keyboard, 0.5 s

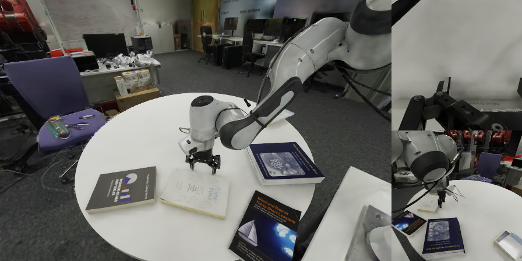R 15 553 447, 0 100 2, 96 0 -27, 87. Camera 562, -2 60 80, 100 3 0

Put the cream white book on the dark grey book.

> a7 r1 s27
